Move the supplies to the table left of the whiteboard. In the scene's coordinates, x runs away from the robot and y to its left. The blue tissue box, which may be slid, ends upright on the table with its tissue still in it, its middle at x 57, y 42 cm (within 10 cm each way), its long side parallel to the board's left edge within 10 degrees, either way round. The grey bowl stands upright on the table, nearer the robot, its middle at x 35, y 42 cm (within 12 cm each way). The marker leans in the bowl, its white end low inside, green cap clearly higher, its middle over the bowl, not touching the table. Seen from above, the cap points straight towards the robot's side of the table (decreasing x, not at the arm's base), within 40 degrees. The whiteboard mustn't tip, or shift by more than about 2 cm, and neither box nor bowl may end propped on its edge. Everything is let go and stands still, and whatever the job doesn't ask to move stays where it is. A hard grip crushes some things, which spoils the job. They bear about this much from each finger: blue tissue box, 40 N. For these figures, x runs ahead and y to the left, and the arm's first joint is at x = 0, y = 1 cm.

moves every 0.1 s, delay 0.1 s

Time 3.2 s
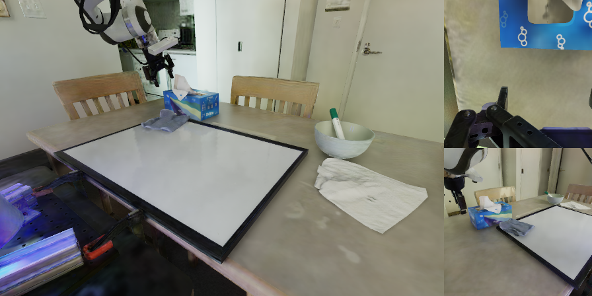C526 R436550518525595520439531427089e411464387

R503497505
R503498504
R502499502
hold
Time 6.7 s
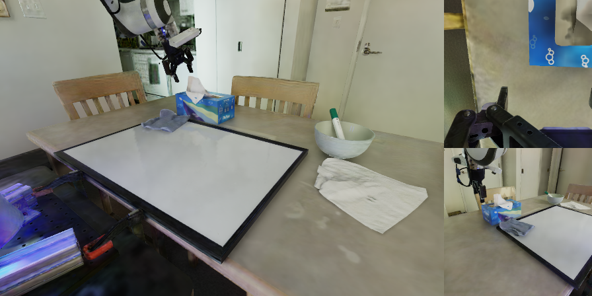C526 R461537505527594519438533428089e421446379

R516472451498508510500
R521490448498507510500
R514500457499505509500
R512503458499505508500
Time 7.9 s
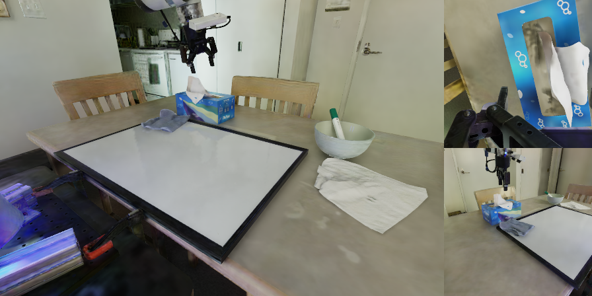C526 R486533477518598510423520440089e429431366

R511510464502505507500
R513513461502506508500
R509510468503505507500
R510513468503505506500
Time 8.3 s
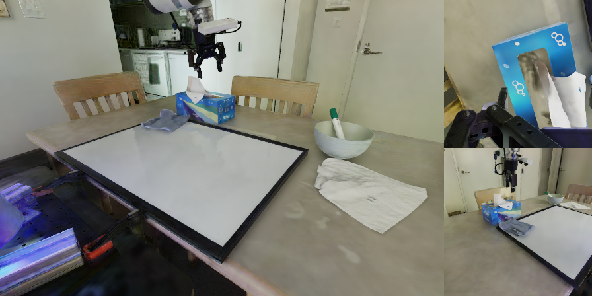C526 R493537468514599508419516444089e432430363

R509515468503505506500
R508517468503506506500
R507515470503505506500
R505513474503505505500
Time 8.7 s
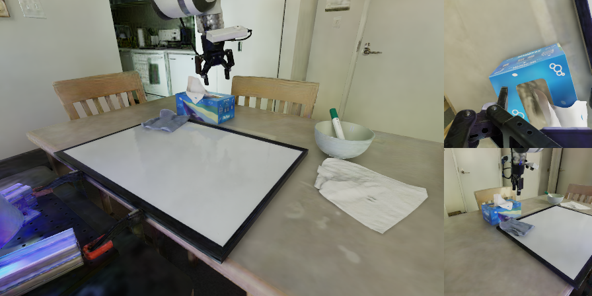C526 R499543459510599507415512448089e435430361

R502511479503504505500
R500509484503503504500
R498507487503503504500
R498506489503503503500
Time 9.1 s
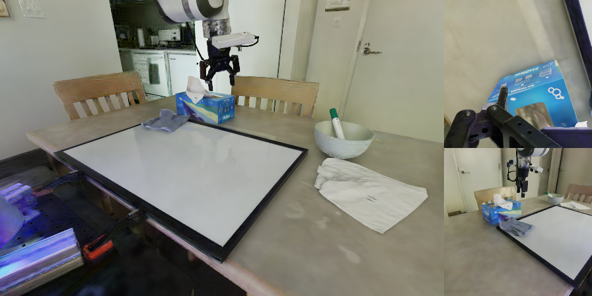C526 R501546455509599506414510450089e437430360

R497506490503503503500
R498507491503502503500
R498507491503502503500
R499507492503502503500
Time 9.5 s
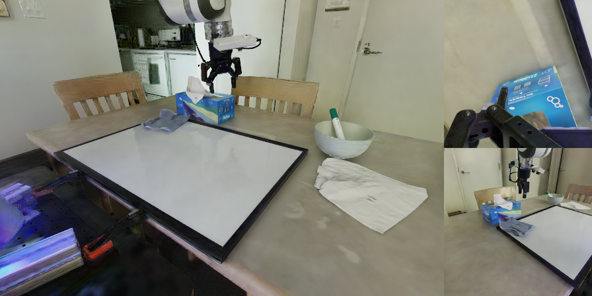C526 R502547453508600505413509451089e438430360

R498506494504502503500
R497504496504502502500
R495503497504502502500
R494502498503502502500
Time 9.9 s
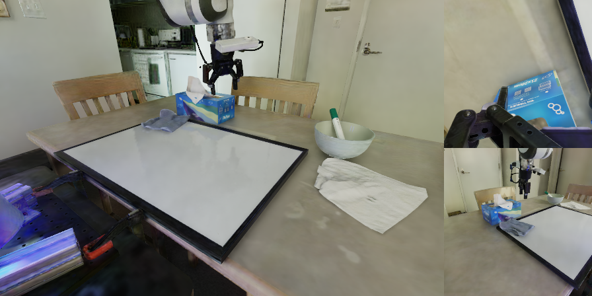C526 R503548452507600506413509452088e438430359

R494502498503501502500
R494501498503501502500
R495501498503501502500
R496499497
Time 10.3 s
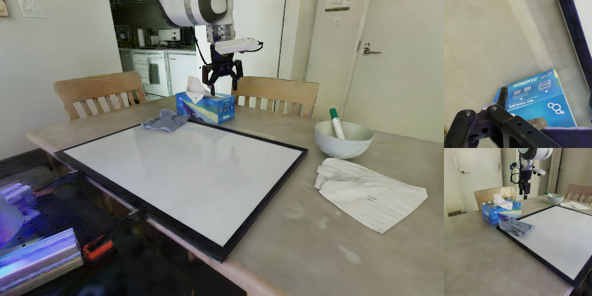C526 R502549452506600507412509453088e438430359

R496497497
R497496497
R497495498
R498496499
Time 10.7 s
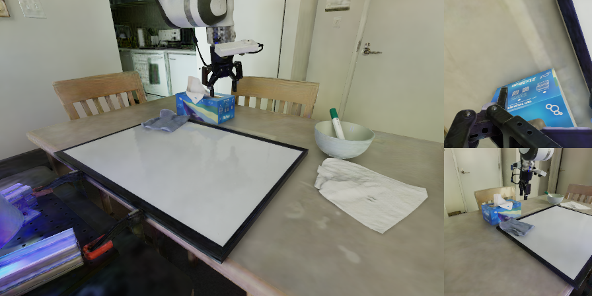C526 R502549452505599509412509453088e439429359

R499498499
hold
hold
hold
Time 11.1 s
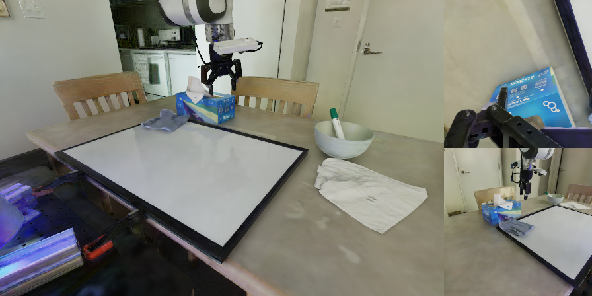C526 R501548451505599509412509453088e438429358

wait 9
R503514503500499500500
R504527504499497499500
R505539509500496499500
R506546514500495499500
R504539522500496499500
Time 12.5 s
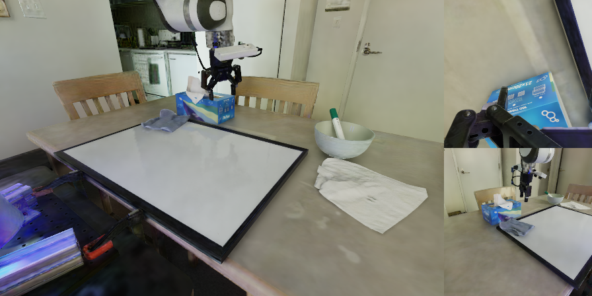C526 R501556451505600508414508450088e440432360

R502529529
R501517534
R501509537500497498500
R502505542500492498500
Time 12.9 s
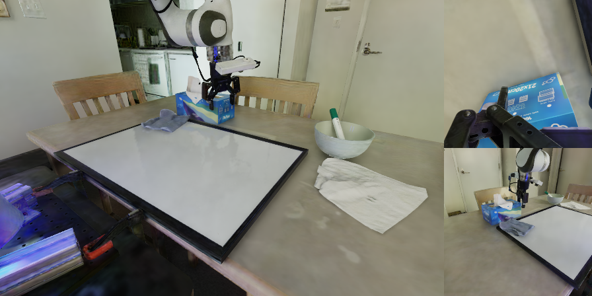C526 R500563458504599509415508448088e442439365

R504504545499486497500
R505504549498481497500
R506506553498478496500
R506507543498482496500
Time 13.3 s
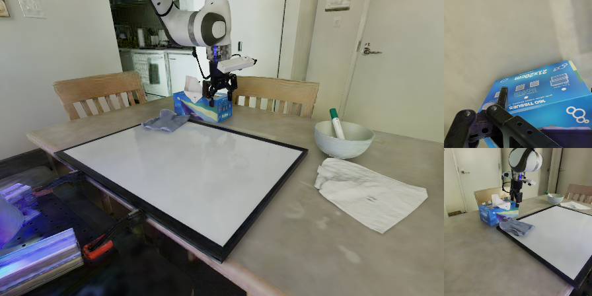C526 R500562469504599510424509436089e443446369

R503508545499482495500
R500509546500480494500
R500508538500484495500
R496508542502483493500
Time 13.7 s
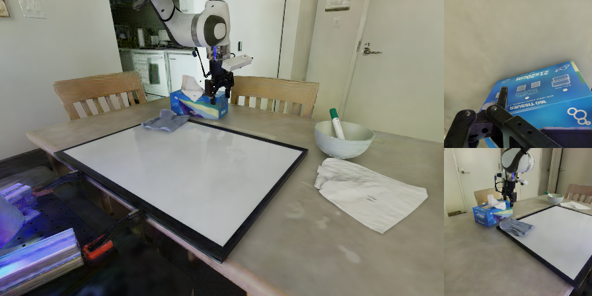C526 R499563481504599513437512423089e444455373

R494509544503481492500
R495508536503484493500
R490508540505483492500
R487508543506481490500
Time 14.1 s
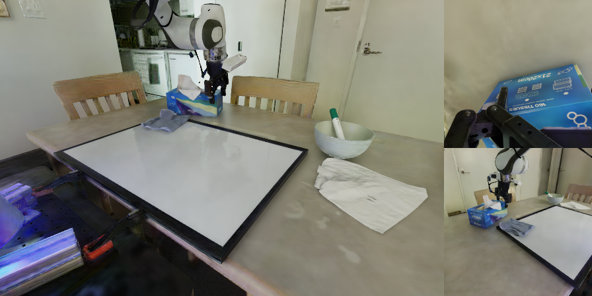C526 R496564490506598517451518415089e443461377

R490507536505485491500
R484508538505484491500
R480508540506482491500
R484507533505485492500
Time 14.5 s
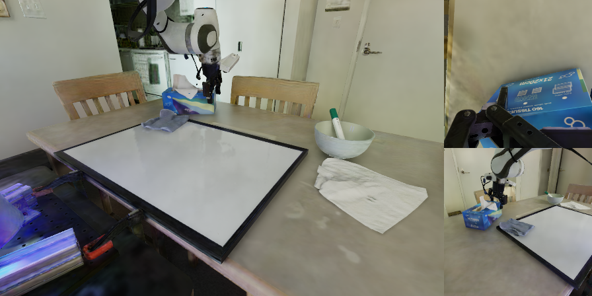C526 R491565499509597524467525409089e441466379

R478507533504484492500
R473507534504482491500
R477505529503485493500
R471505528503485493500
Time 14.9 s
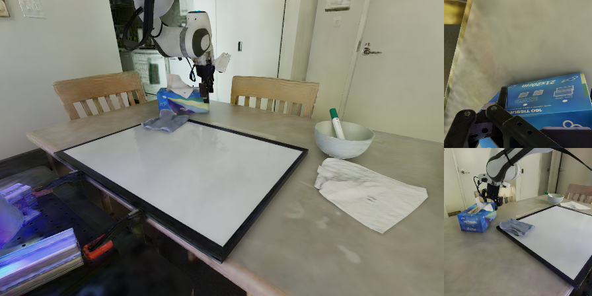C526 R484566507509595529483530406089e439469381

R467505528502483493500
R474504523501486493500
R468504522501486494500
R464504521500485494500
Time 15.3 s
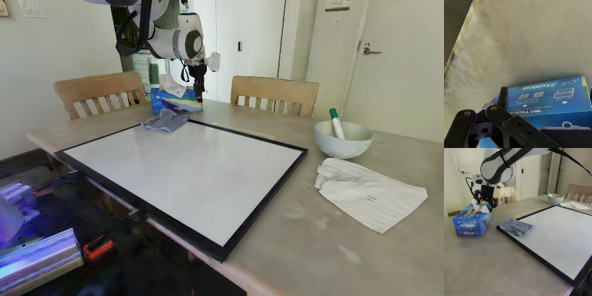C526 R476566512509594532497532405089e436471383

R470504517500487495500
R465504516499486495500
R461504514498485494500
R468504511498488495500
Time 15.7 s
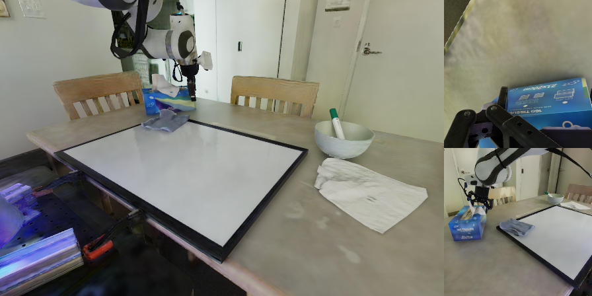C526 R466565516507594533511532406089e433472384

R463504508497487495500
R459504506496486495500
R467504503496489496500
R462503501495488496500
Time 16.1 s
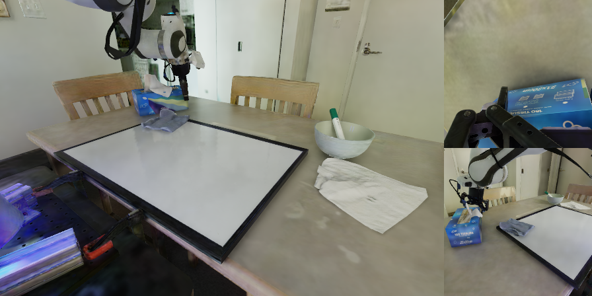C526 R455565519505594532523531408089e430472385

R459502499494486496500
R466502497494489496500
R462500495493488495500
R459498493493487495500
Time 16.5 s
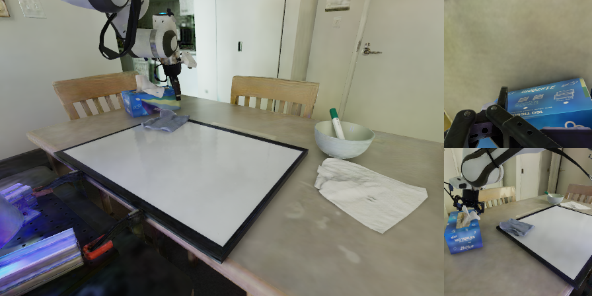C526 R445566519503595530533527410089e426472386

R466497492494489495500
R463496489493488496500
R460497485492486496500
R468497485493488496500
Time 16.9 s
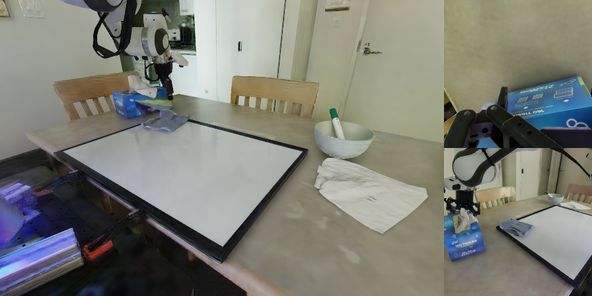C526 R434566518501597526544523413089e423471387

R469498484493489496500
R470498483493490495500
R474498482493490495500
R476498482494491495500
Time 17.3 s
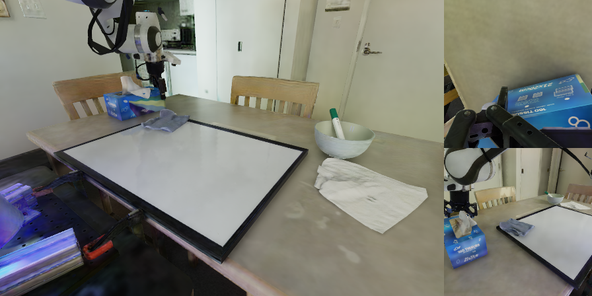C526 R426565516499598522553519417089e421469387

R482498484495493496500
R488499486495495496500
R497493489496497496500
R504488492496498496500
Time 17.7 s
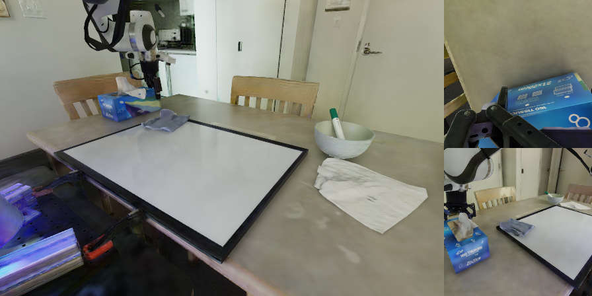C526 R421565515499598520557517419089e420466387

R509470495497498496500
R512454497497499497500
R510438498498499497500
R505428497498499498500
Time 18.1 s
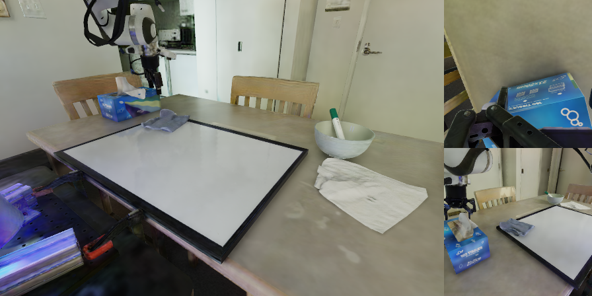C526 R424555515500598519558515420089e420463386

R501446496
R498468495
R496489494
R496503495
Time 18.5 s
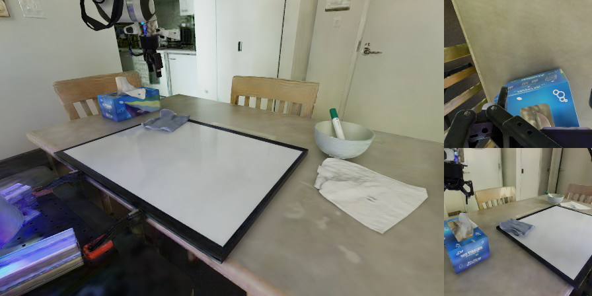C526 R425540515501598519558515420089e420457384

R497506495
R497505496
R497504497
R498502499
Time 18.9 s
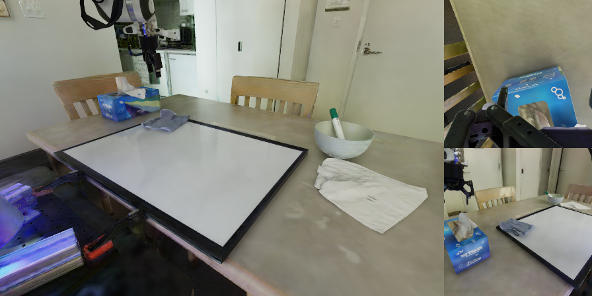C526 R425541514501598517559514420089e420457384

hold
hold
hold
hold
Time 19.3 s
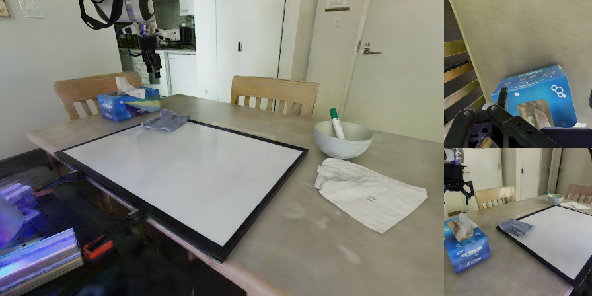C526 R424542514501599517559513420089e420457384

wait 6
R508499499501503500500e502498499
R530500494501510500500e510494495
R564502484501521500500e521488490
R602503470501533501500e535480482
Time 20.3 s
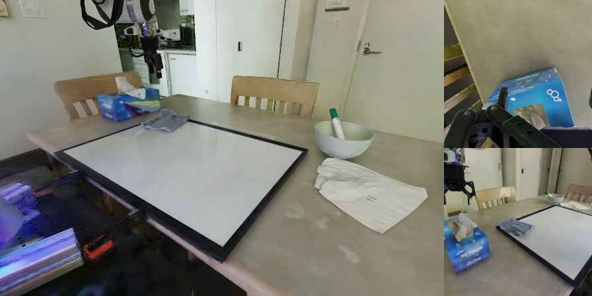C526 R431542513503599517553512416089e423457383

R637504450502544502500e547471472
R606502455502535503500e538471474
R618502435502542503500e541464466
R629501413503551504500e541458458
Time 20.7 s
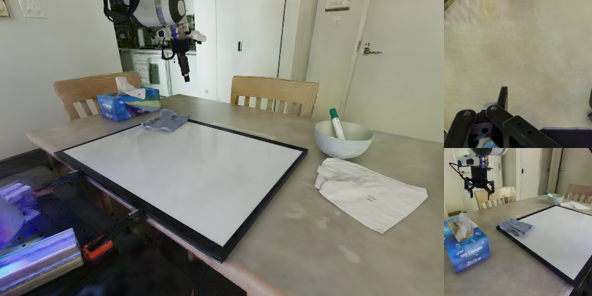C526 R470545502509598516518514403089e434454378

R594500427502541503500e528462465
R612500402503548503500e532458455
R621500376504556503500e532455447
R588499399504545502500e522461456
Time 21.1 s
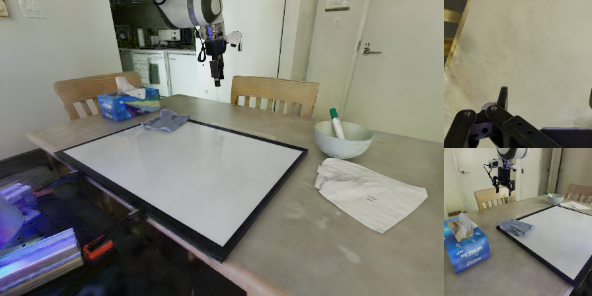C526 R509546477515598511469516406089e445447368

R595499375505550503500e522458448
R551498413504535502500e510466463
R559498390505544502500e509464456
R562498369507550501500e508462450
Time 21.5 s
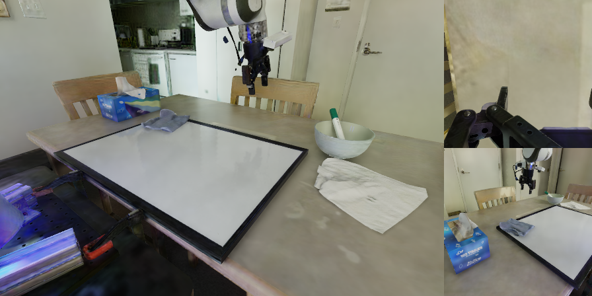C526 R539547446519598507432518429089e453440356

R544498394506540501500e504468459
R542498382506541501500e504467455
R531497387507540501500e500469457
R521497396507538500500e497471461
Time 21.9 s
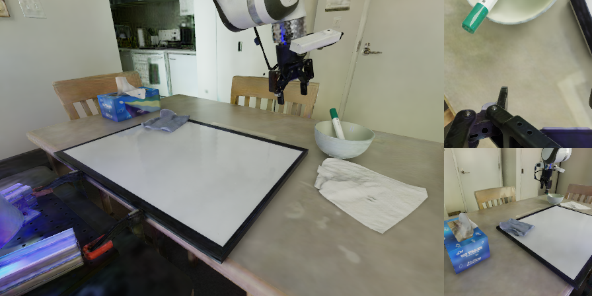C526 R559547411521598502408520466089e457435346

R510496420506529500500e495475469
R496496454504517500500e493480479
R487496483503509501500
R483497499503504501500
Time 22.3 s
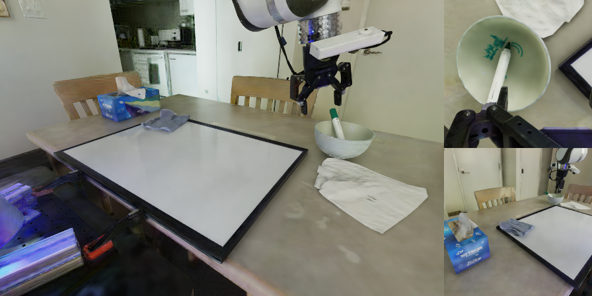C526 R565547390522598500403521488089e458431339

R484498503503502500500
R486499501
R488499499
R489499498
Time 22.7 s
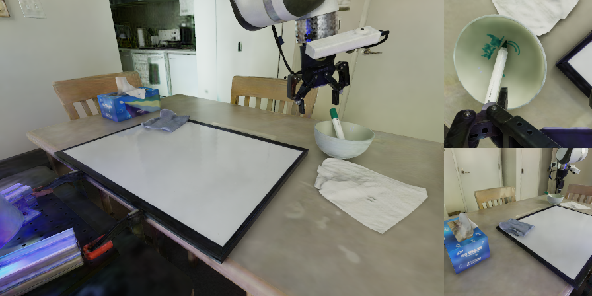C526 R563546391522598501403522490089e457430338

R492499497
R495499497
R499500498
hold
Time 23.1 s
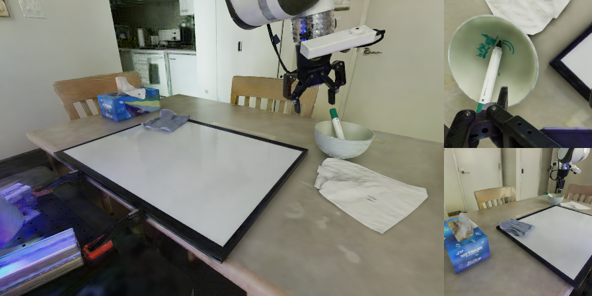C526 R561546390522598502403522491089e456428337

R502501501
R502501502
R502501502
R502501501
R503501501
R503501501
R503501501
R503501501
R503501501
R503501501
R503501501
R502502501
R502502500
